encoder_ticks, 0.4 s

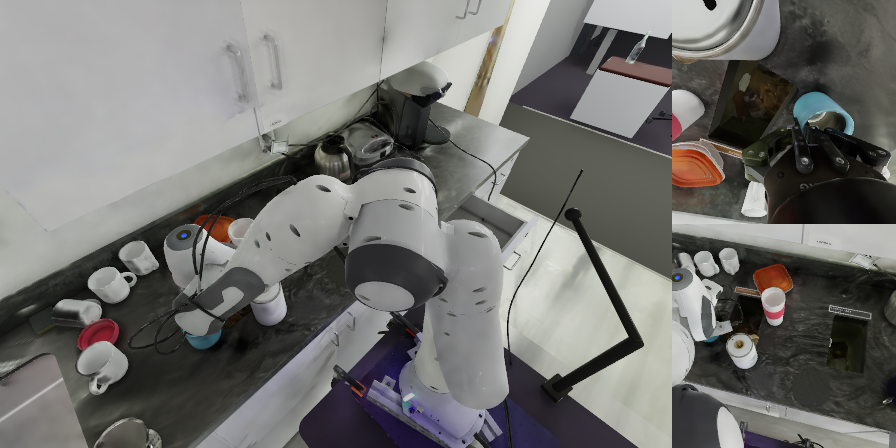R joints 47 17 -15 -124 8 150 -6, 519 325 67, 15 9 -98, -51 86 0, 10. Camera -20 357 862, 49 -47 -73, -69 -72 0
2581,2238,1882,643,2144,3757,1979,10

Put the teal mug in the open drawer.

2593,2147,1862,653,2093,3654,2021,0
